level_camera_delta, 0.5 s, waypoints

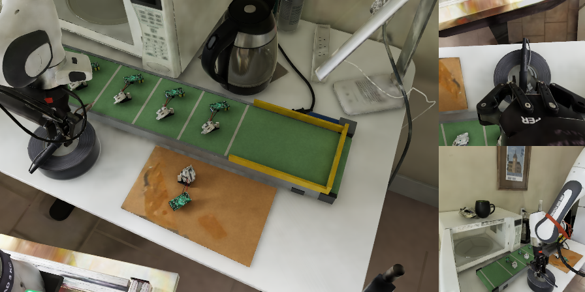R -361 752 489, -11 97 -22, -89 0 46, 42. Camera 818, 0 85 53, 100 0 0

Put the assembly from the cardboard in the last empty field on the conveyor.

R542466493503502501524
